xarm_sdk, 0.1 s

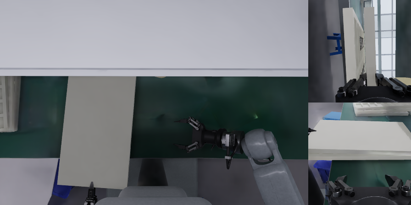R 223 -85 112, 6 82 -57, 100 -7 1, 85. L 17 240 51, 100 -6 -4, 4 0 100, 19. Camera 293 6 1058, 5 -1 -100, 0 -100 1
right.set_servo_cartesian([223.3, -85.0, 112.3, 179.3, -54.9, 86.8])
right.set_gripper_position(806)
left.set_servo_cartesian([17.0, 240.1, 51.1, 92.2, 0.1, 86.3])
left.set_gripper_position(185)

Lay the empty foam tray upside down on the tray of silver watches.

right.set_servo_cartesian([223.3, -85.0, 112.3, 179.3, -55.0, 86.8])
right.set_gripper_position(809)
left.set_servo_cartesian([16.4, 239.8, 49.6, 95.3, -0.2, 86.3])
left.set_gripper_position(327)
